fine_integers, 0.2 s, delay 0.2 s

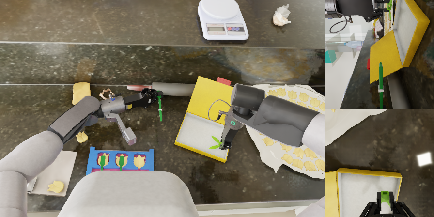R 387 -289 56, -1 0 -100, -95 31 1, 14. L 573 -86 86, 31 -95 0, 0 0 -100, 2. Camera -7 11 846, 56 -11 -82, -6 -99 9
38660,-28893,5583,18392,-25376,-105,1425,57269,-8611,8566,-3211,20564,-20500,157

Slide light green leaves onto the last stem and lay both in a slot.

39140,-24134,6915,14554,-27866,-64,0,57269,-8611,8566,-3213,20561,-20508,0
